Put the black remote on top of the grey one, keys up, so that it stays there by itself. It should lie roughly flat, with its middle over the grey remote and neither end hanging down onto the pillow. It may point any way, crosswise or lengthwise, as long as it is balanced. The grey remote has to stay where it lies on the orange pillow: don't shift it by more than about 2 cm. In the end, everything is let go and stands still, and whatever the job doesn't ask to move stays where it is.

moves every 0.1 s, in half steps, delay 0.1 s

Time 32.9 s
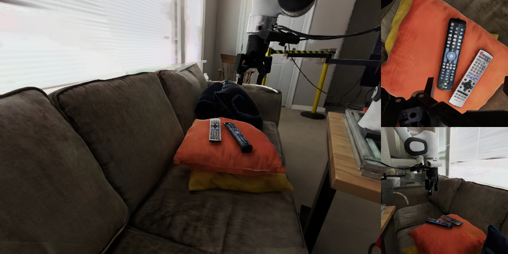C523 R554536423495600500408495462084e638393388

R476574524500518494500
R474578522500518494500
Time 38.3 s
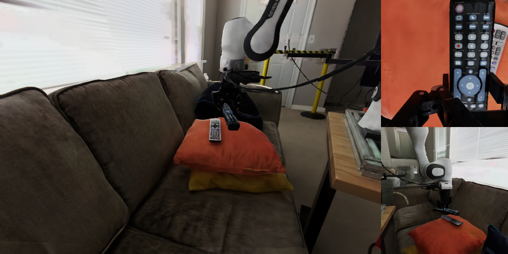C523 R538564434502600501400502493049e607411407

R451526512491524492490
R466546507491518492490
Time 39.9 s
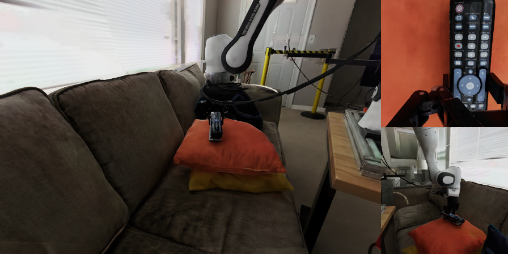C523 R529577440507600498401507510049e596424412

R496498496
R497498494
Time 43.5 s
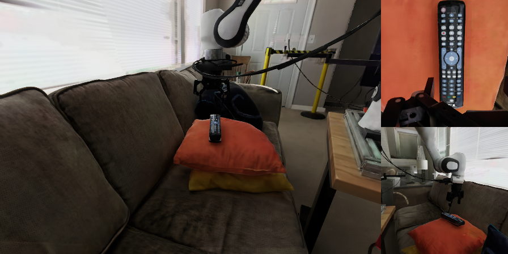C523 R524557442507600497401507513085e602416408

R526492489
R525490490
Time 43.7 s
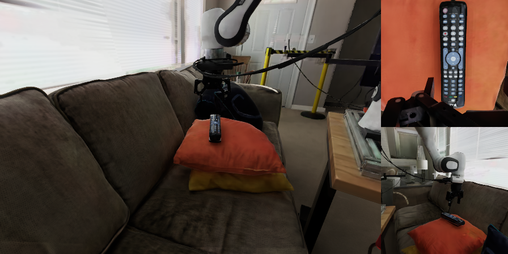C523 R524557442507600497401507513085e603415407

R521488492
R518488492
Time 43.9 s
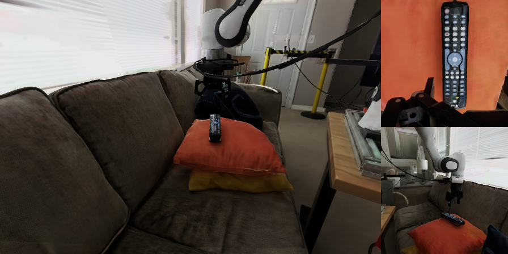C523 R525557442508600496401508513085e603415407

R513488495
R508490497
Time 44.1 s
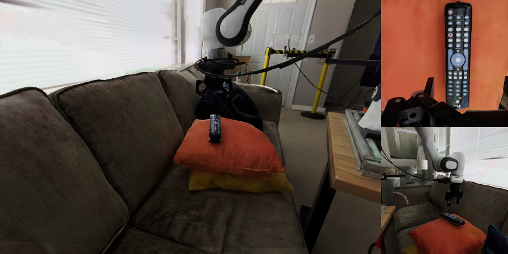C523 R527556441508600496401509513085e604414407

R504496498
hold
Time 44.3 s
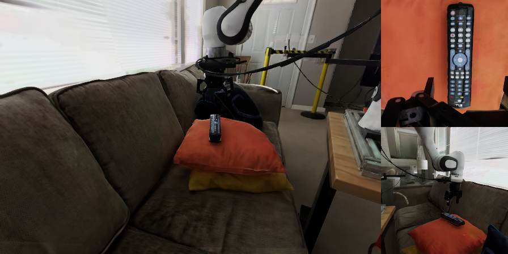C523 R527555441509600496401509513085e604413407

hold
R499504501
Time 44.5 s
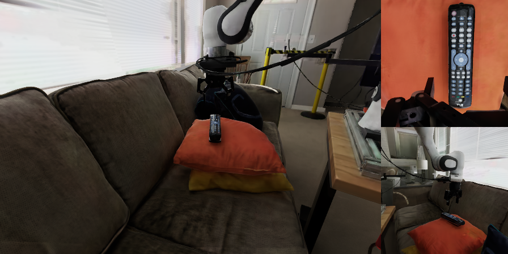C523 R528555441509600496401509513085e605413406

R496504502
R496504502
R496504502
R496504502
R496504502
R496504502
R496504502
R496504502
R496504502
R496502502
R496502502
R494502503
R494500503
R494500503
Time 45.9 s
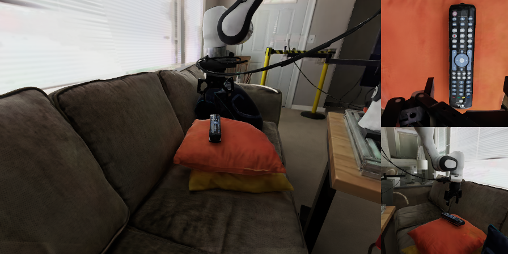C523 R528555441509600496401509513085e605413406

hold
hold
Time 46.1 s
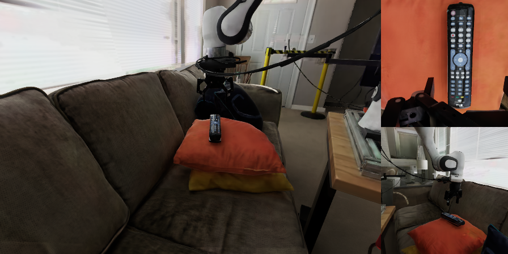C523 R527555441509600496401509513085e604413407

done
